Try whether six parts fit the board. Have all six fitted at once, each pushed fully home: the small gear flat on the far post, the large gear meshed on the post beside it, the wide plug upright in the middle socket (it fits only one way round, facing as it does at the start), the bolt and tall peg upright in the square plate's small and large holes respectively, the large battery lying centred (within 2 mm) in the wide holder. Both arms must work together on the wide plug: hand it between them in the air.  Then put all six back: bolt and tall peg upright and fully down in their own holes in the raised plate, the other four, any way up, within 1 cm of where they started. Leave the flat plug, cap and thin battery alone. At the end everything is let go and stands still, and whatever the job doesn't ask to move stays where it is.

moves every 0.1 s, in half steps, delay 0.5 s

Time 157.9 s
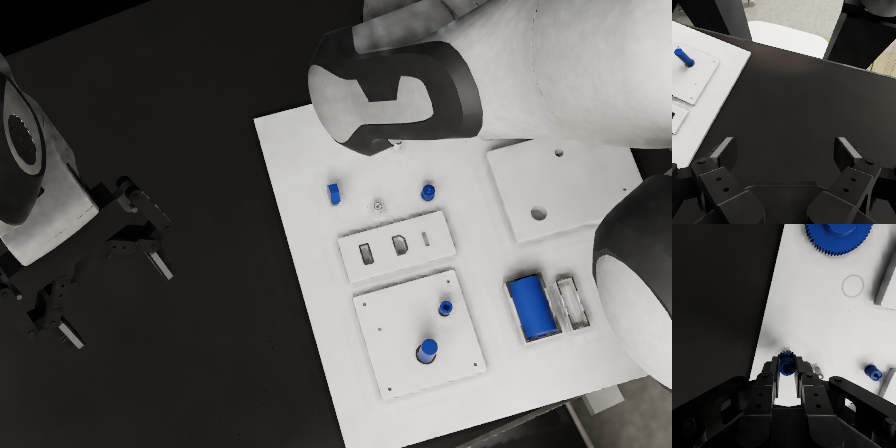C572 R517742362499600501551501414014e556602283 L456710296531588463423500436085e461591219

R586502472499534497490
R559502480501526498490
R540516485503518499490
R524528490502514501490
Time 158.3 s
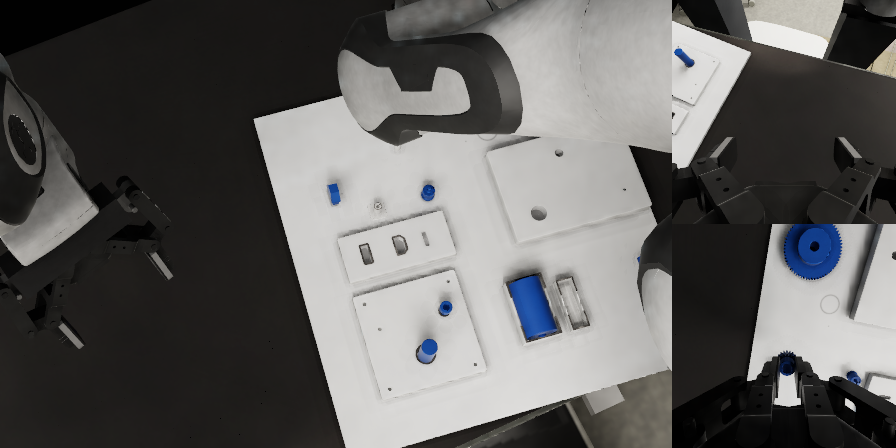C572 R526737361499600501545501411014e560598279 L456710296531588463423500436085e461591219

R518536492502512501490
R513540498502510501490
R506542501502506501490
R502540505
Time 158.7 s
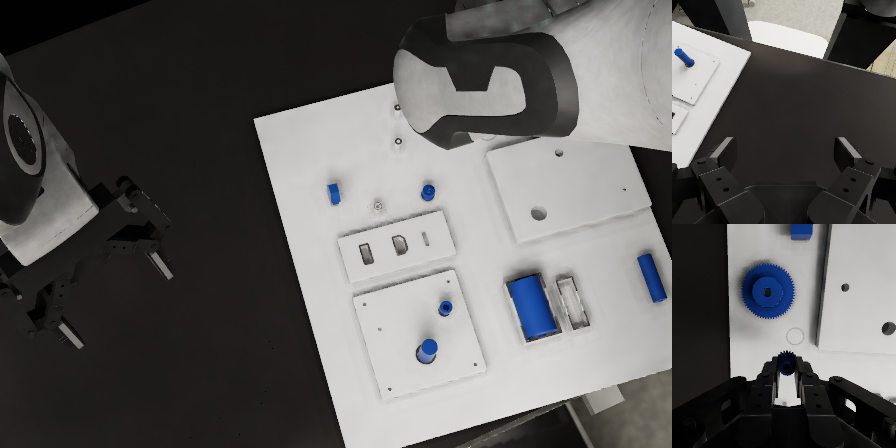C572 R539737357500600499532499405014e564596277 L456710296531588463423500436085e461591219

R498540508
R496536507
R495536509
R495534509
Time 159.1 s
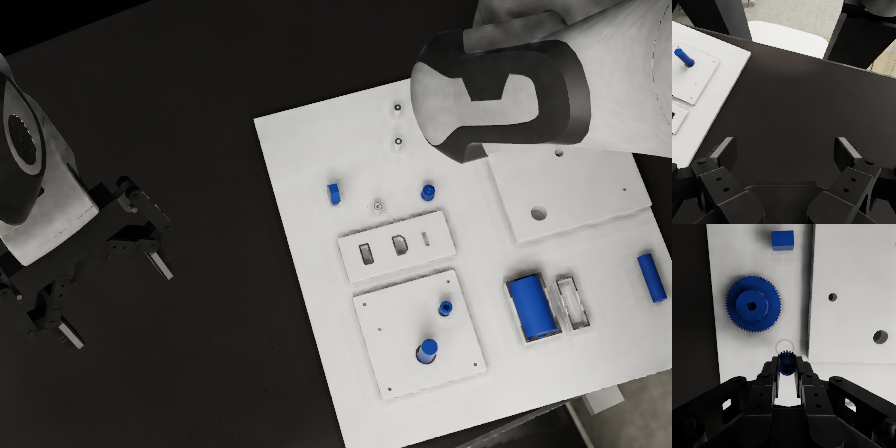C572 R543740356500600499529499404014e565596277 L456710296531588463423500436085e461591219

R495530509
R494526511
R494520511
R494518511
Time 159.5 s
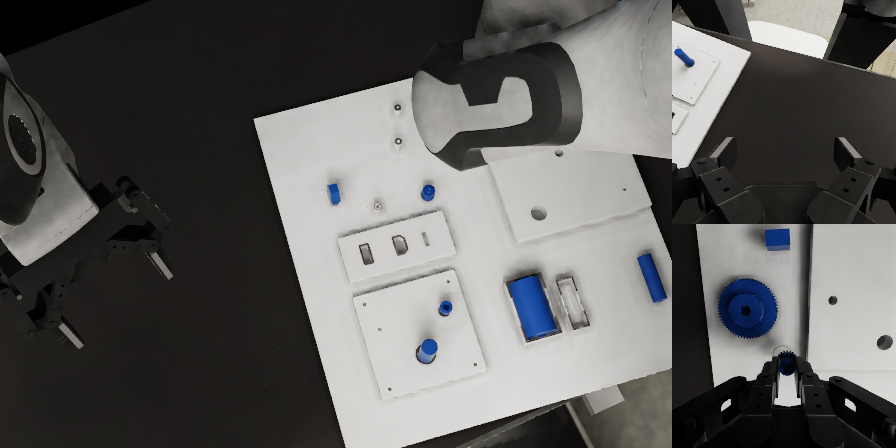C572 R543743355500600499528499404014e564597279 L456710296531588463423500436085e461591219

R493516512
R493516512
R494516511
R495512509
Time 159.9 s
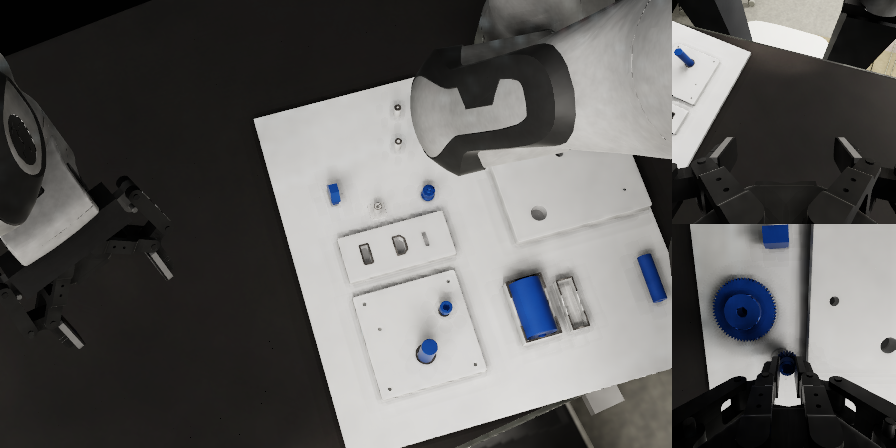C572 R543745355500600499528499404014e563598280 L456710296531588463423500436085e461591219

R495506509
R498502508
R498500504
hold
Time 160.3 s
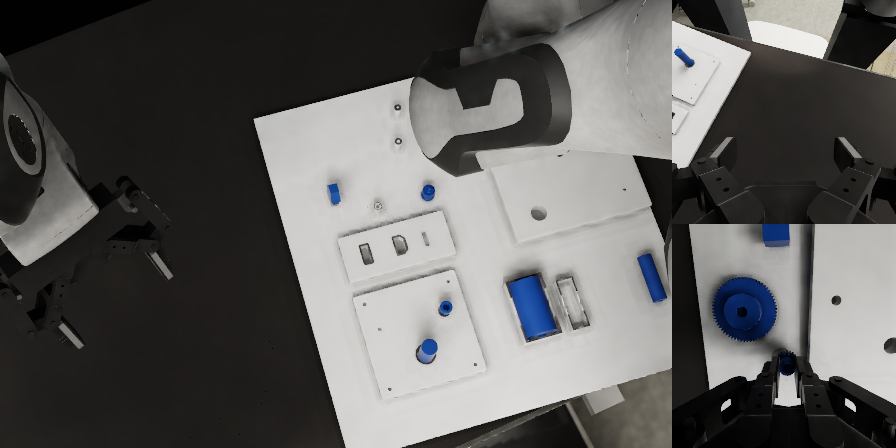C572 R543747355500600500528500404014e563599281 L456710296531588463423500436085e461591219

hold
hold
hold
R501500498498500499515
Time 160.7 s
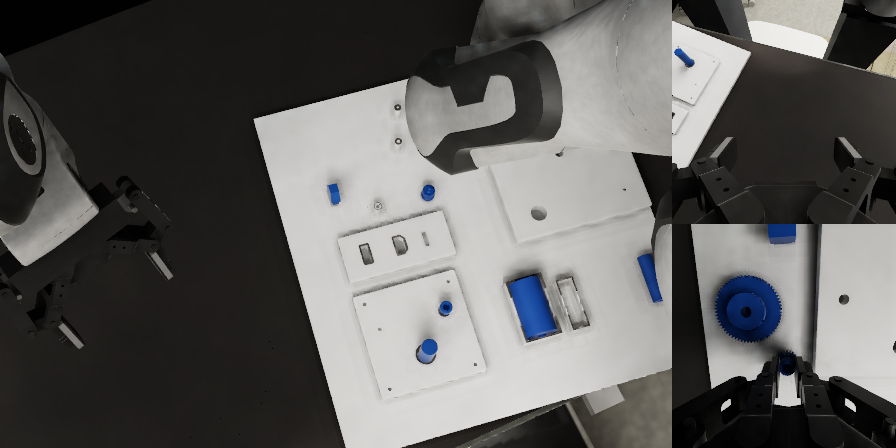C572 R542747356500600500528500404014e562599282 L456710296531588463423500436085e461591219

R500498500498500499515
R500488500498500499515
R500476500498500499508
R502452492
R503430481
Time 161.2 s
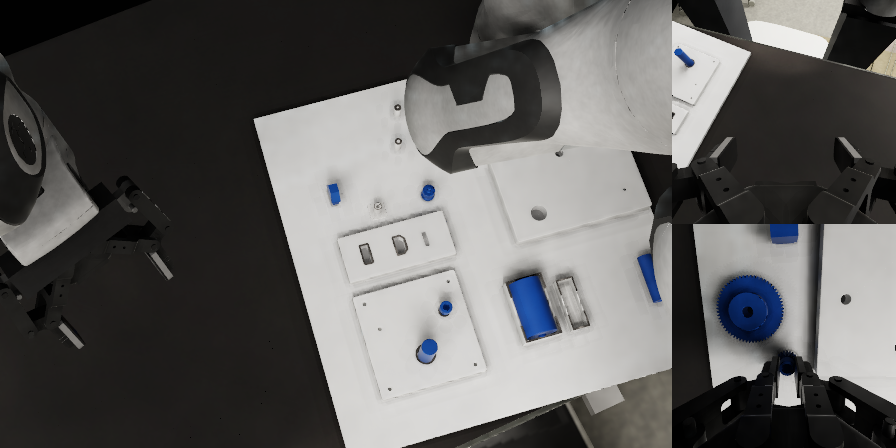C572 R542748357500600500528500404014e562600282 L456710296531588463423500436085e461591219

R511430451500500496540
R516440420503500490540
R522456393503502486540
R522470375501502485537
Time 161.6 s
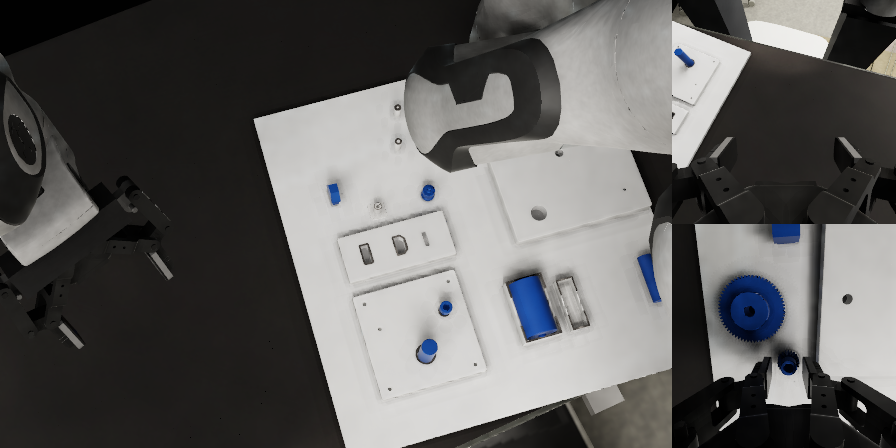C572 R542747357500600500528500404029e562599281 L456710296531588463423500436085e461591219

R522476373503502486529
R522480375507502488520
R518480405507502492512
R517482407507502495500
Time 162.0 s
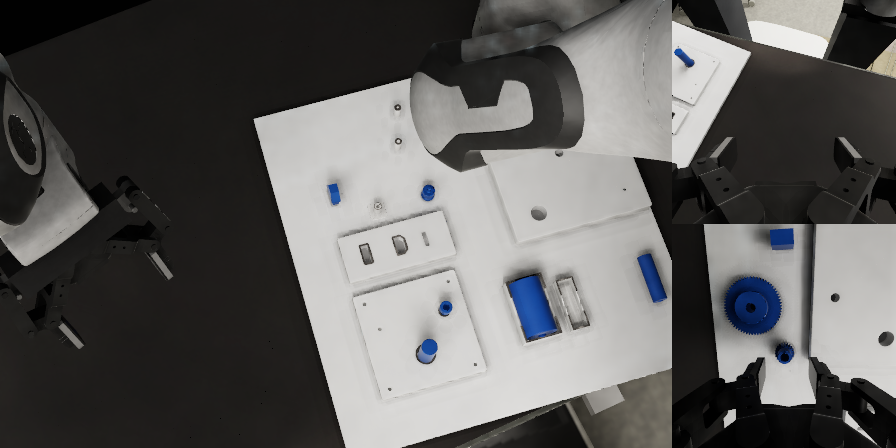C572 R543740353502600501528500404048e565595276 L456710296531588463423500436085e461591219

R518482405508502493500
R521482395509502491500
R514484412507502495500
R512484411506502497500
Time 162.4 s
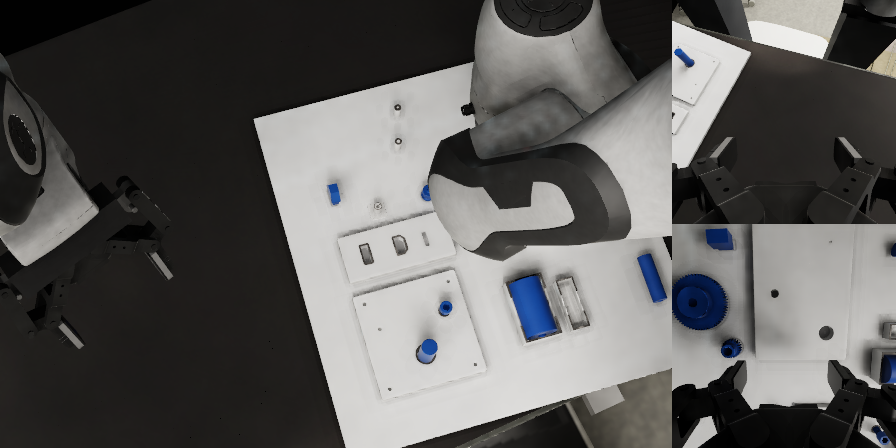C572 R545740337510599501528498404077e568591267 L456710296531588463423500436085e461591219

R511484417506500497500
R510486419507500495500
R508486422507500495500
R508486431506502497500
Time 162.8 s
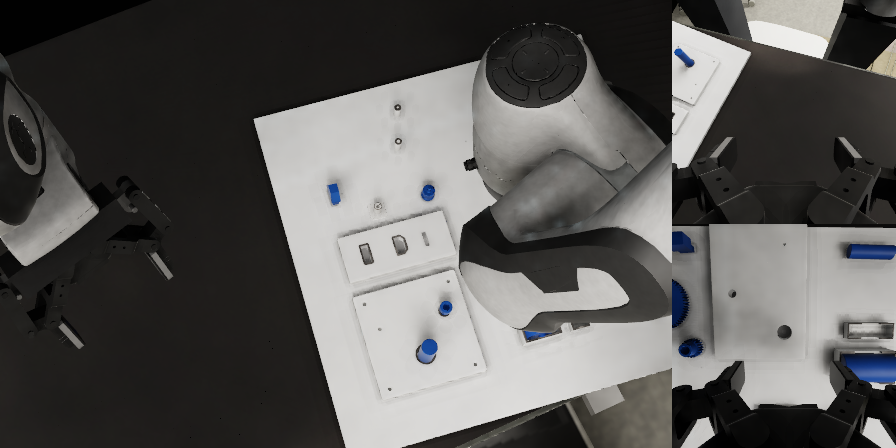C572 R547740327515599502528498404077e572588262 L456710296531588463423500436085e461591219

R507484449505502496500
R509490459
R508494464
R509498466
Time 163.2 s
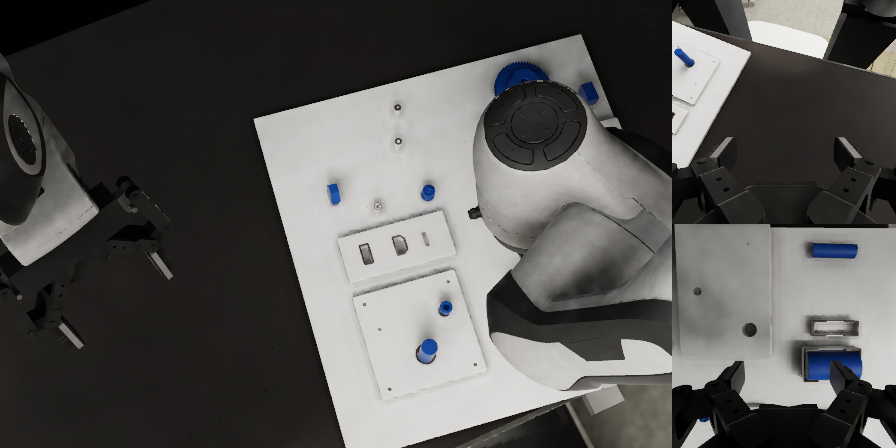C572 R549739316518598504528499404077e576587256 L456710296531588463423500436085e461591219

R509500466
R509502466
R507502467
R505502471
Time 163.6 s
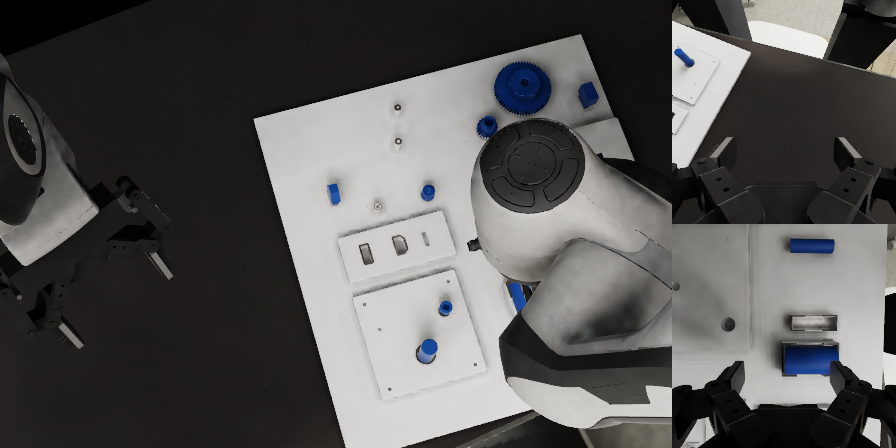C572 R549739312519598504528499404077e578586254 L456710296531588463423500436085e461591219

R504498477
R501496482
R501496485506500501500
R500494487506500501500
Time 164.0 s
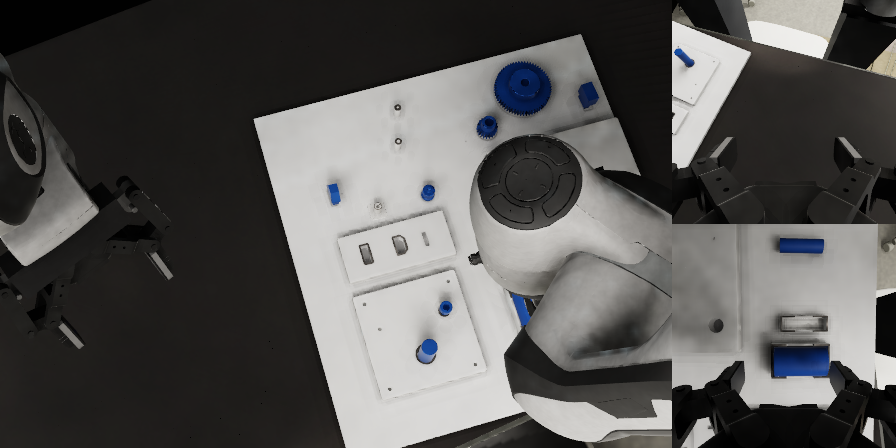C572 R550741309520598504527498404077e578586253 L456710296531588463423500436085e461591219

R500494487
R500494487
R500494491
R500494496
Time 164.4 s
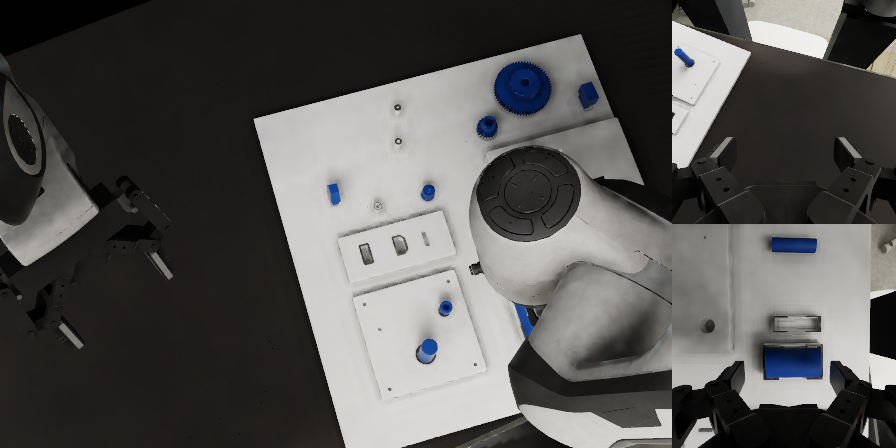C572 R551741308521598504527498404077e578586253 L456710296531588463423500436085e461591219

hold
hold
hold
R504502502
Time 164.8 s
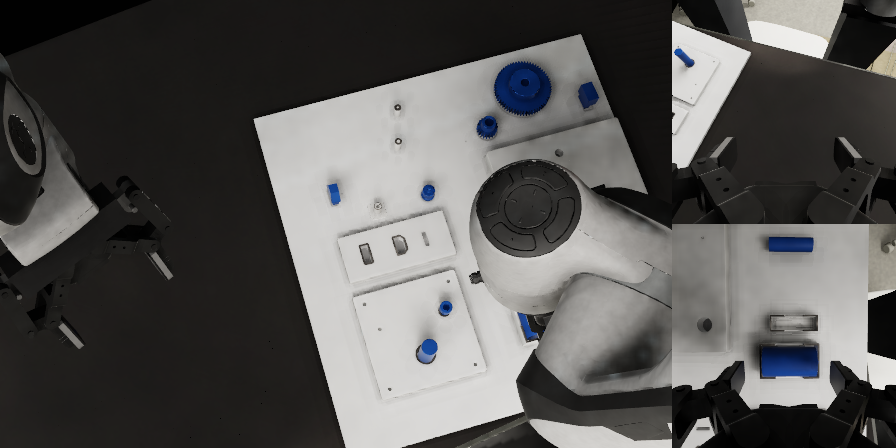C572 R551741306521598505527499404077e579586252 L456710296531588463423500436085e461591219

R504504502
R504504502
R504504502
R504504502
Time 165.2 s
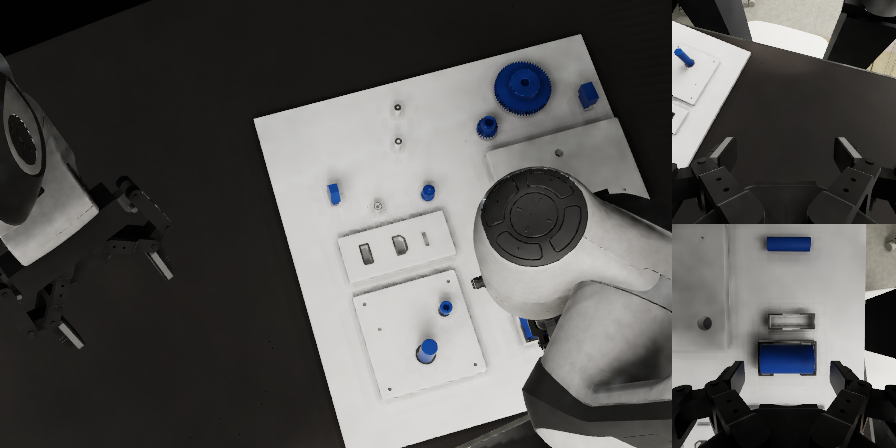C572 R550740306520598506527501404077e580585251 L456710296531588463423500436085e461591219

R504504502
R502504501
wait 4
R498500504
R497498505
R497498505
R497506505
R498512504
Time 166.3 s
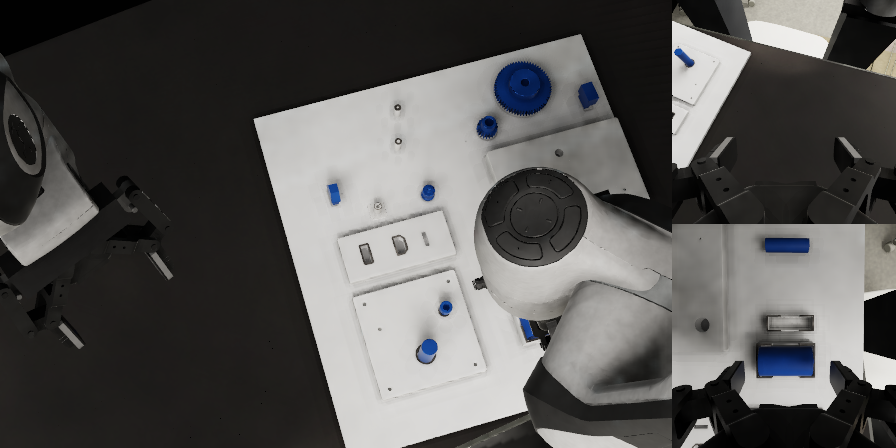C572 R551741305520598506527500404077e580586251 L456710296531588463423500436085e461591219

R499520502
R500524500
R499520502
R499520502
R498520504
R498518504
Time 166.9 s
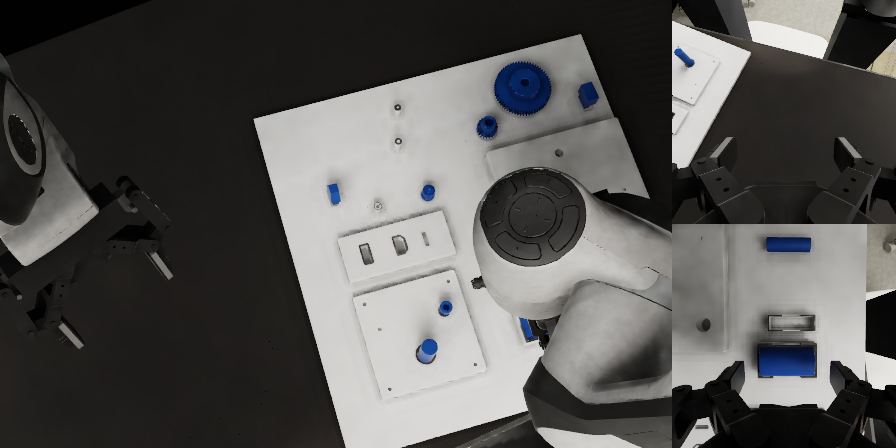C572 R551741306520598506528500404077e579586252 L456710296531588463423500436085e461591219

R498512504
R498508504
R498504504
R498502504
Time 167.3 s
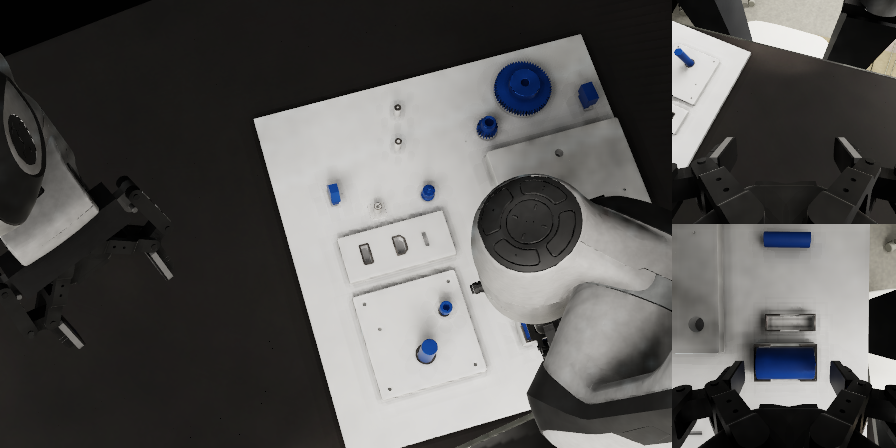C572 R551744305520598506528500404077e576586256 L456710296531588463423500436085e461591219

hold
hold
hold
hold
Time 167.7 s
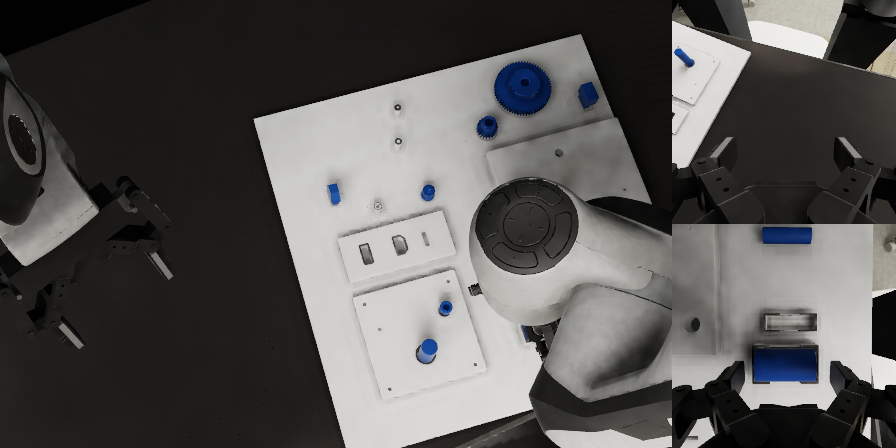C572 R551746305521598506528500404077e575587258 L456710296531588463423500436085e461591219

hold
R500500500500500500460
R500500500500500500460
R500500500500500500460
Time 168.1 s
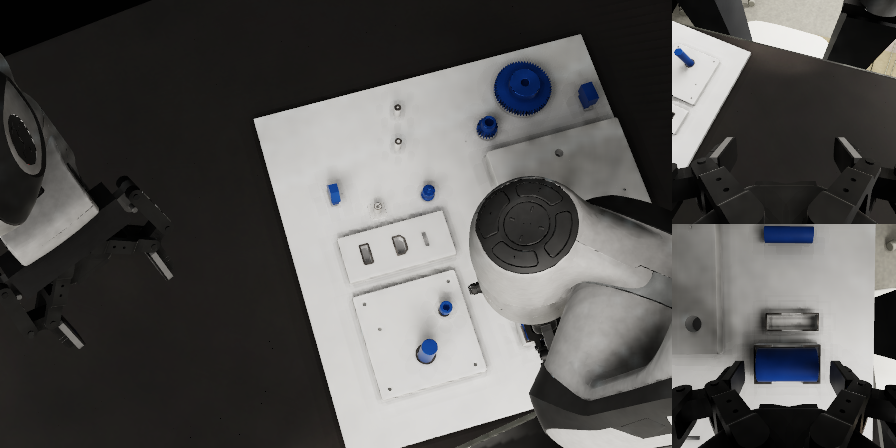C572 R551746306520598506527500404077e575587258 L456710296531588463423500436085e461591219

R500500500500500500460
R500500500500500500460
R500500500500500500460
R501500498500500500460
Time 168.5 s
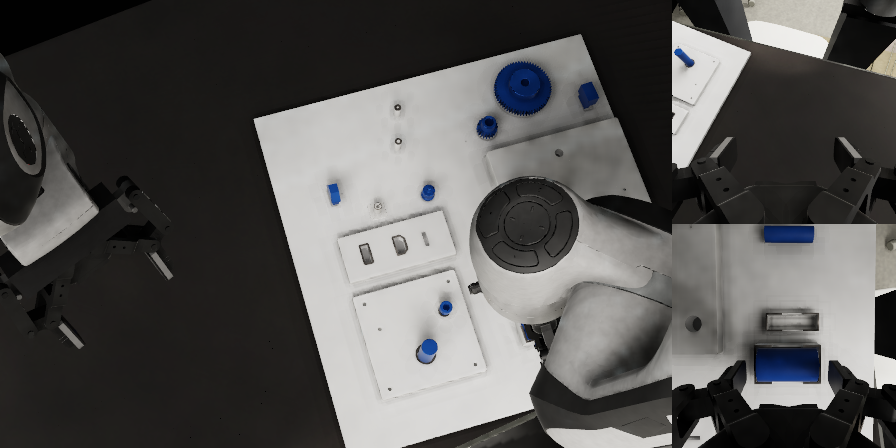C572 R551746306520598506527500404065e575587258 L456710296531588463423500436085e461591219

R501500498500500500460
hold
hold
hold
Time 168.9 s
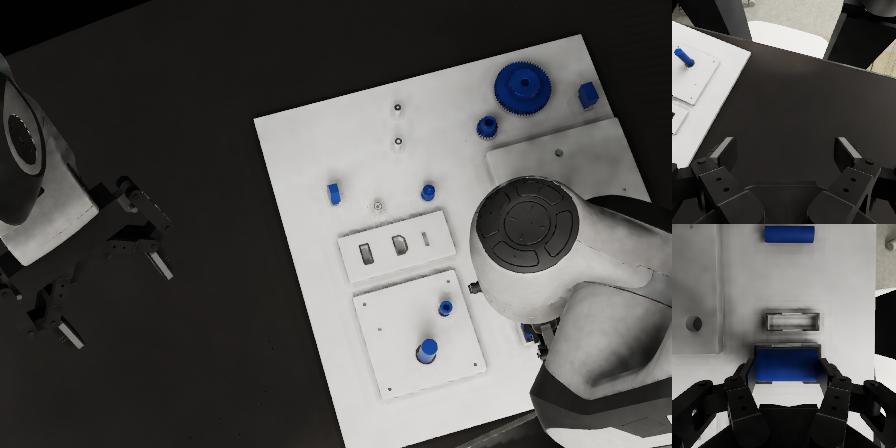C572 R551746306520598506527500404055e575587258 L456710296531588463423500436085e461591219

hold
R501492498
R501486498
R501480498
R501472498
R501466498
R502462496
R499454502
R499448506
R522442519
R545438531
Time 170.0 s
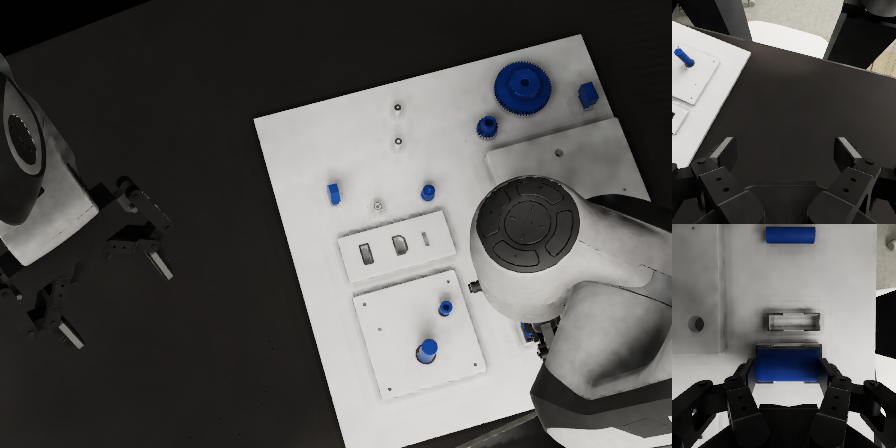C572 R551745306520598506527501404055e575587257 L456710296531588463423500436085e461591219

R545444531
R562456532
R577470522499502502490
R585484512
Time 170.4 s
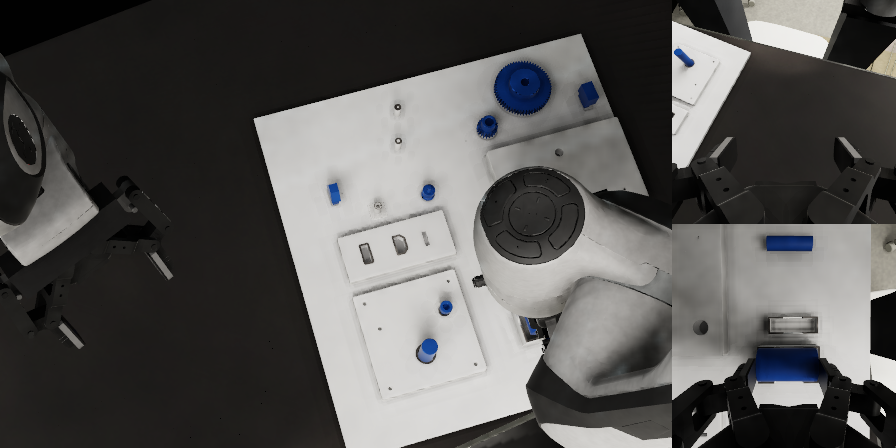C572 R552742307521598506527500404055e578586254 L456710296531588463423500436085e461591219

R568490501
R550506488
R532518483
R522528480
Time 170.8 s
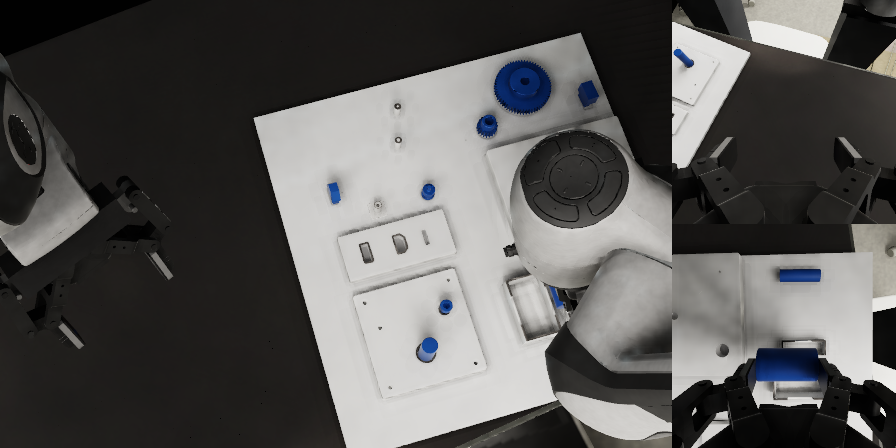C572 R558737313520598507526502403055e584585249 L456710296531588463423500436085e461591219

R515532481
R510534482
R503530486
R502526488
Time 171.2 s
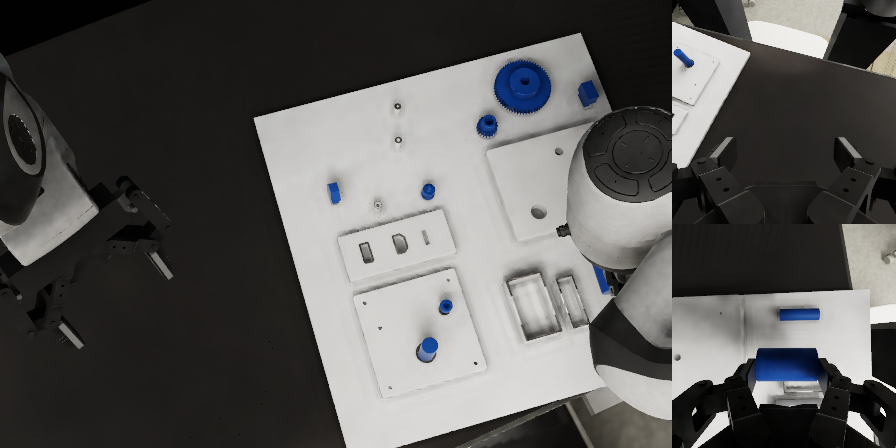C572 R570737315521597506525501403055e586585249 L456710296531588463423500436085e461591219

R500522491
R500520496
R501520498
R499516502
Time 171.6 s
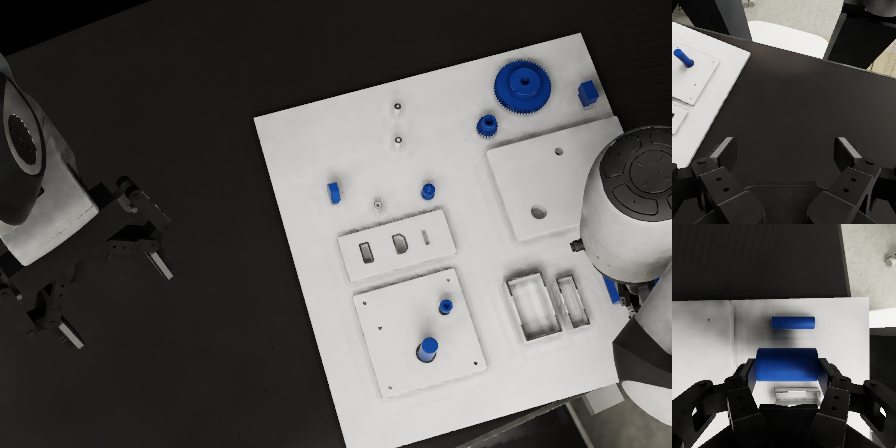C572 R572741313521598506526501404055e585586252 L456710296531588463423500436085e461591219

R500510504
R501504507
R501500507
R501500507
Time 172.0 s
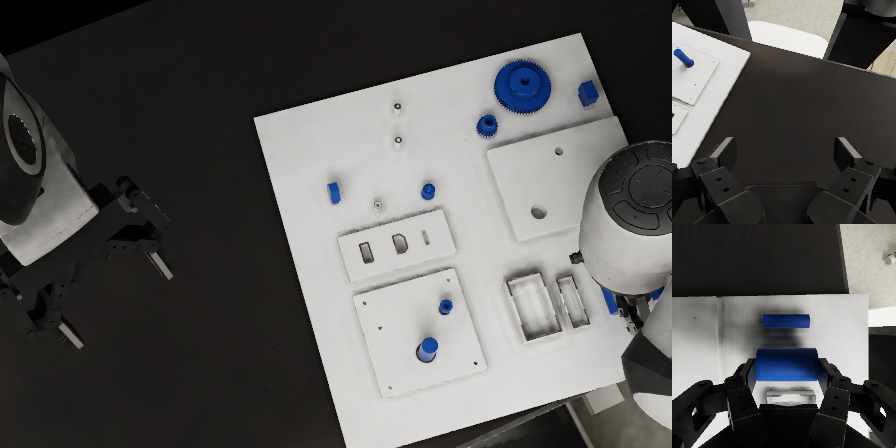C572 R572744311520598506526500404055e583586257 L456710296531588463423500436085e461591219

R499500506
R500500504
hold
hold
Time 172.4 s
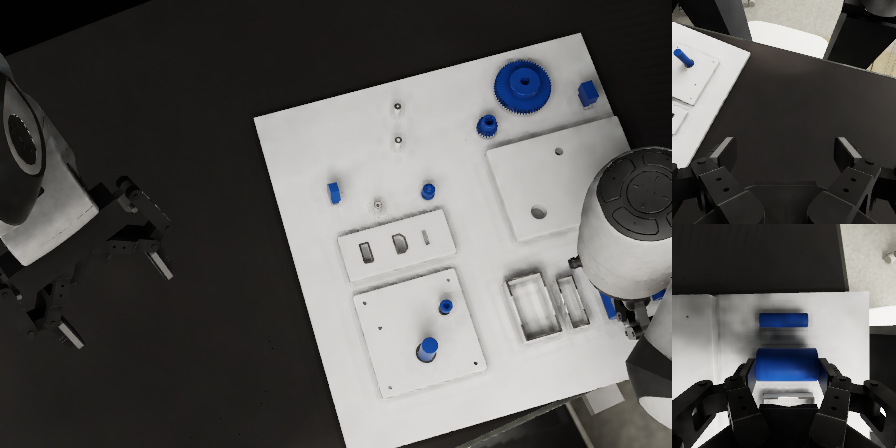C572 R572746311520598506526500403055e582587259 L456710296531588463423500436085e461591219

hold
hold
R500500500500500500514
R500498500500500500514
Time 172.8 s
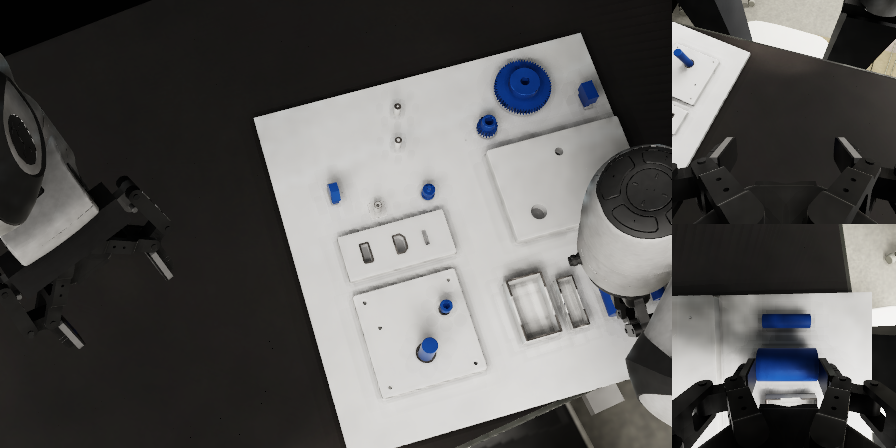C572 R572746312520598506526500403055e582587259 L456710296531588463423500436085e461591219

R500488500500500500514
R500478500500500500509
R494454506
R492434511
R462422511497500501500
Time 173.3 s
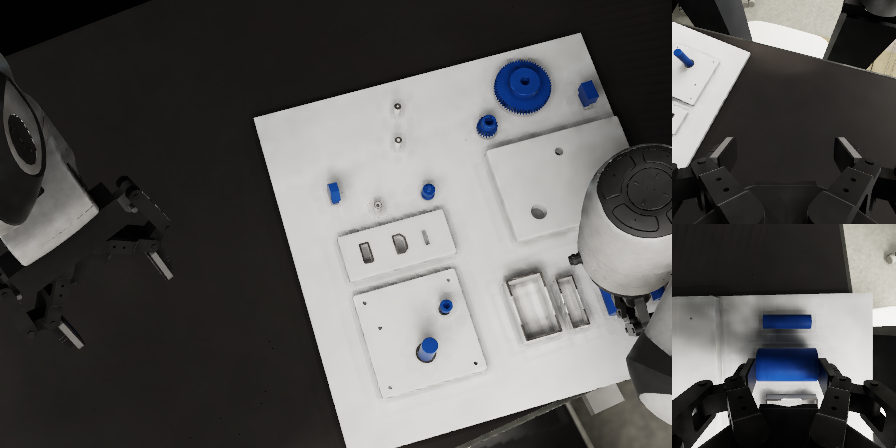C572 R572746312520598506526501403060e582587259 L456710296531588463423500436085e461591219

R433418507497498505500
R408438493496496507500
R398458483495496509500
R396478473493496510500
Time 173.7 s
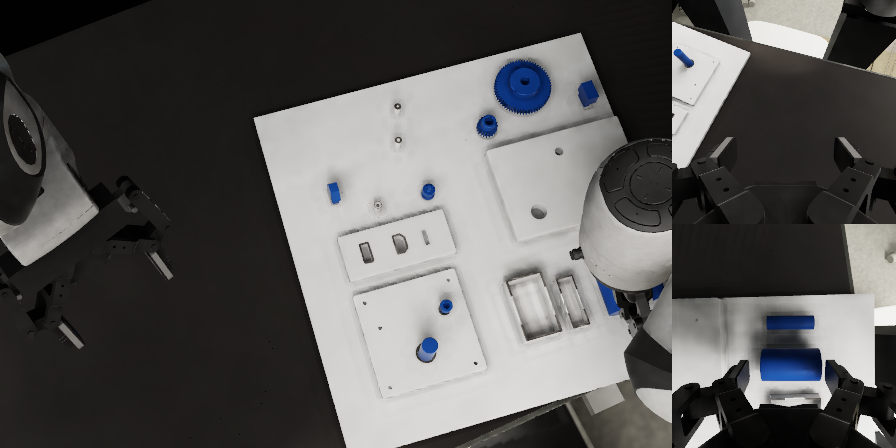C572 R572744313520598506525501403069e583587257 L456710296531588463423500436085e461591219

R401490464491496509500
R404494459491496509500
R406496455491496509500
R409498446490496510482
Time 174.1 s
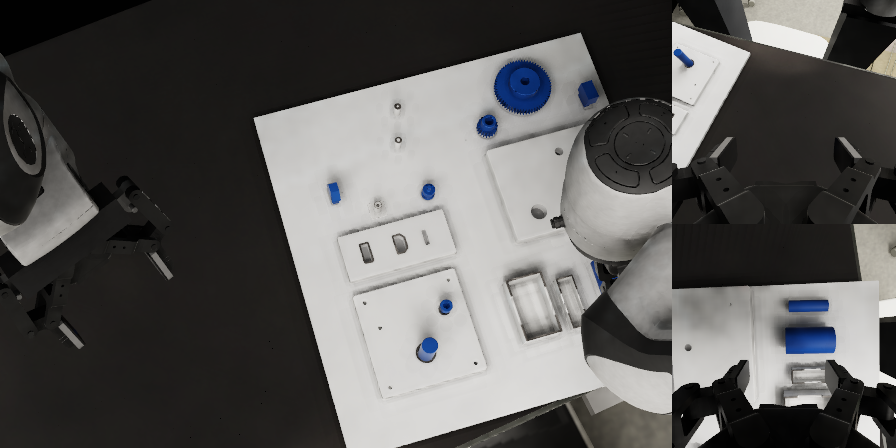C572 R562734317516598508525503403069e586585248 L456710296531588463423500436085e461591219

R412500436490498510482
R415500431490498510485
R419500424492498511494
R422502421493498512500
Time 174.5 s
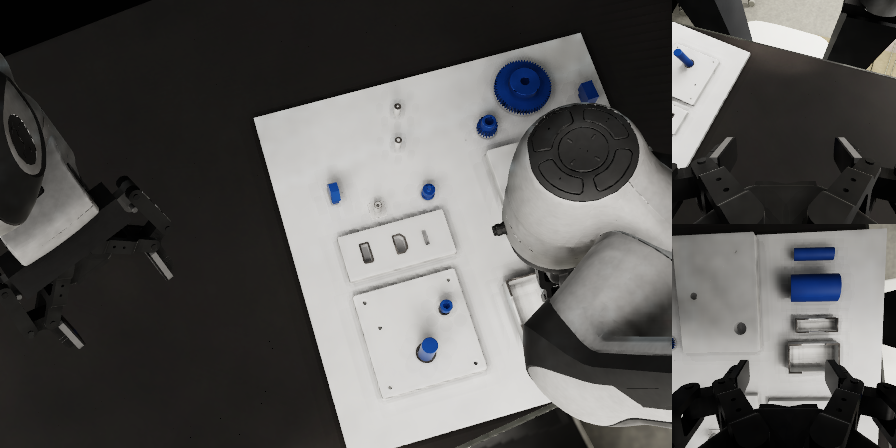C572 R547733313511599506526503403069e585585247 L456710296531588463423500436085e461591219

R431502421493500512500
R455502437493500508500
R469514449494502506500
R475524459495502504500
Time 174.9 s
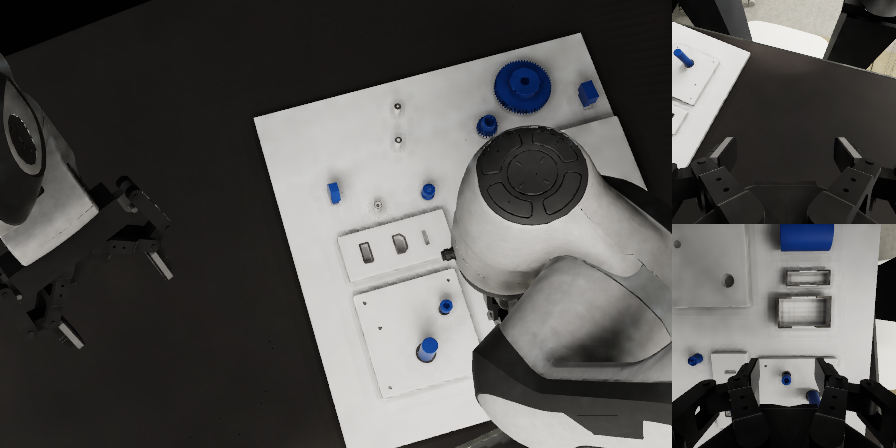C572 R535733306506600504527502404051e584585247 L456710296531588463423500436085e461591219

R482524465495502504500
R489530469
R494532474
R496532477
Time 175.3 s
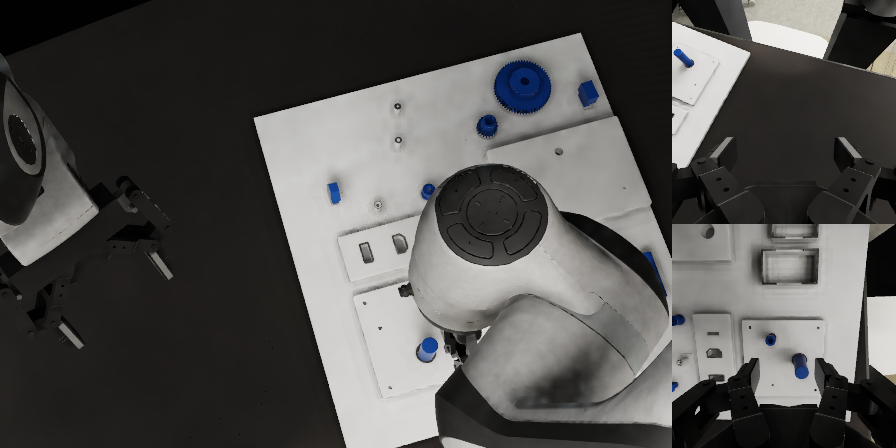C572 R526733299502600503528502404051e582585247 L456710296531588463423500436085e461591219

R498532478
R498528478
R499526481
R499524481
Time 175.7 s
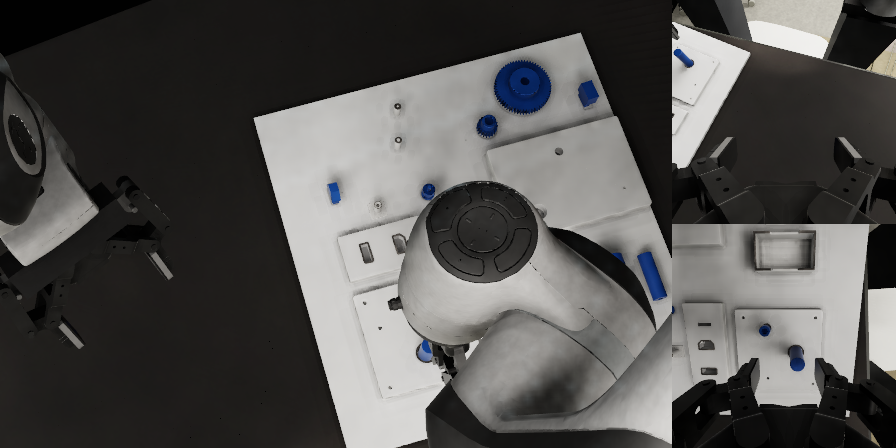C572 R524736297501600502528502404051e579585248 L456710296531588463423500436085e461591219

R498524483
R499518486
R499512486
R498506487
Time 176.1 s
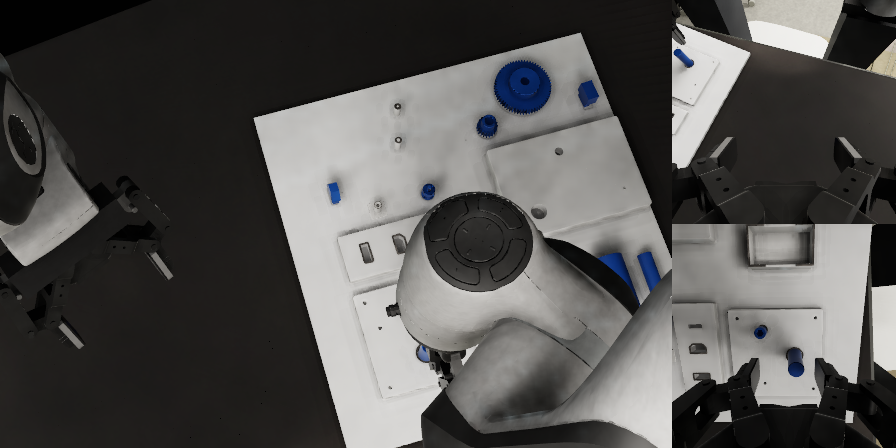C572 R524740297501600502527502404051e574586251 L456710296531588463423500436085e461591219

R498502487
R496502486
R496502486
R497502489
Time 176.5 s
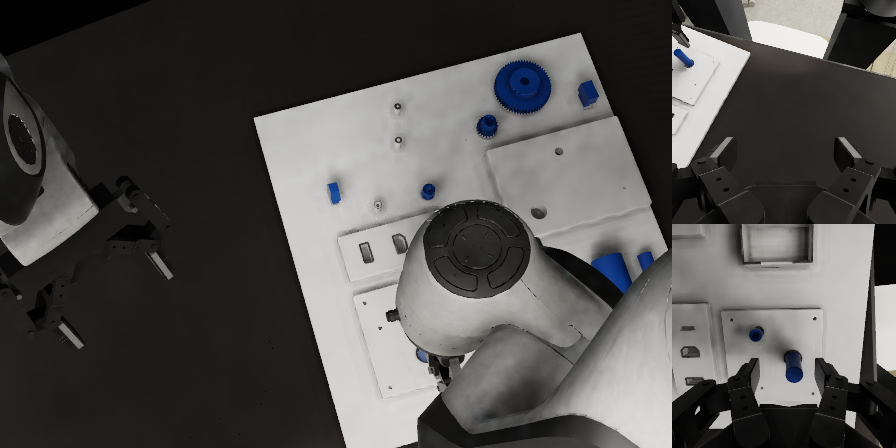C572 R524743296501600502526502404051e571587253 L456710296531588463423500436085e461591219

R500502491
R501500494
R502500496
R504500497
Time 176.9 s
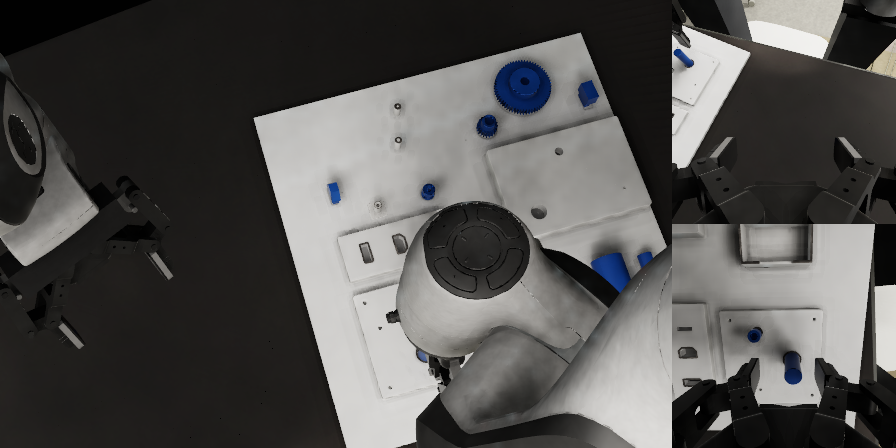C572 R524743296500600501527501404051e570587253 L456710296531588463423500436085e461591219

R504500497
R502500496
hold
hold
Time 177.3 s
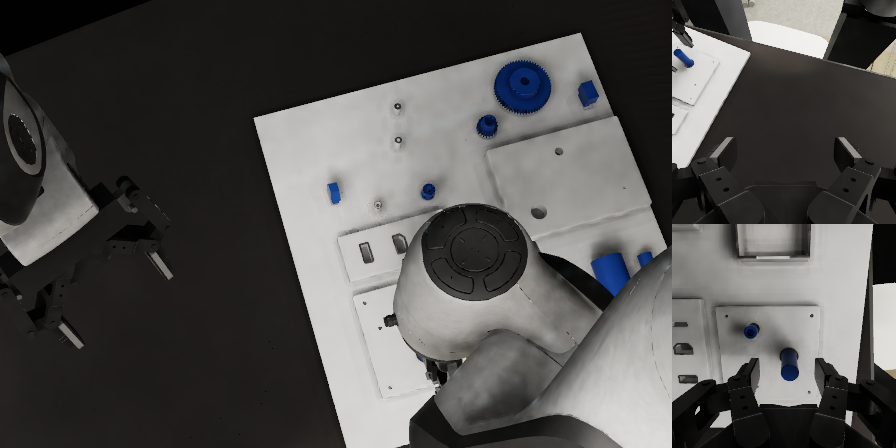C572 R524743295500600501528501404051e570587253 L456710296531588463423500436085e461591219

hold
hold
R500498500500500500460
R500498500500500500460
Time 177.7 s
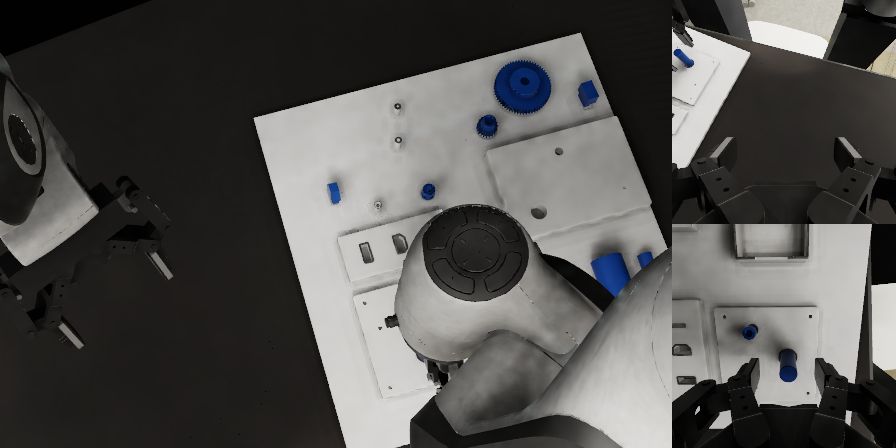C572 R524743295500600501528500404051e570587253 L456710296531588463423500436085e461591219

R500498500500500500460
R502498501500500500461
R502498501500500500470
R502498501500500500479
R502498501500500500485
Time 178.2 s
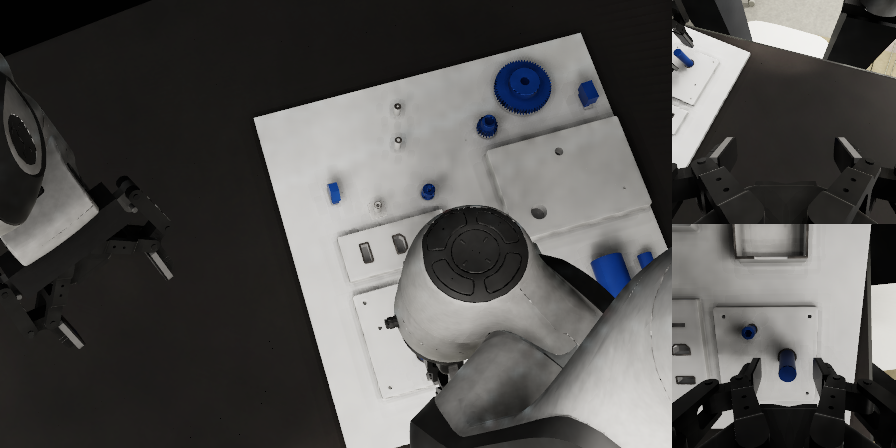C572 R524743295500600501528500404039e570587253 L456710296531588463423500436085e461591219

R502498501500500500485
R502498501500500500485
hold
hold
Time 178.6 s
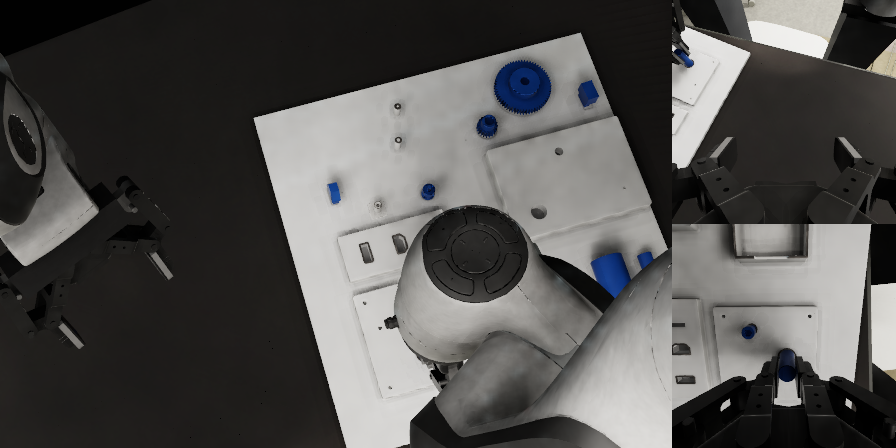C572 R524743295500600501528500404015e570587253 L456710296531588463423500436085e461591219

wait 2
R502492501
R502486501
R502480501
R502476501
R506456506
R510436507
R528438529
R543446551
R551462557502502501490
